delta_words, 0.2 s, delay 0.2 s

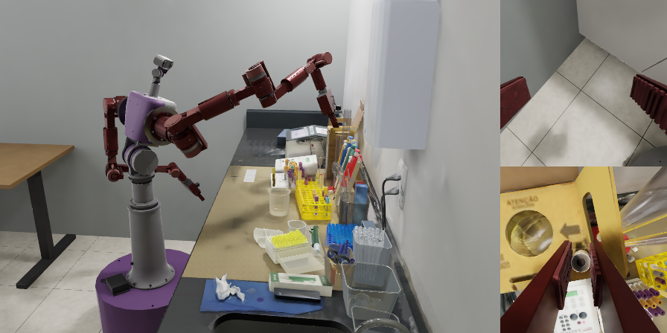R 386 506 1926, 39 92 -10, -27 0 -96, 14. L -332 1160 2617, 47 81 33, 55 2 -84, 92. Base. Head -42 33. Camera 762, 0 34 94, 100 0 0

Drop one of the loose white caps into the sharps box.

R right 32 up 4 away 29 tipaway 0 close 7 L right 1 tipaway 0 B500500499 E501499
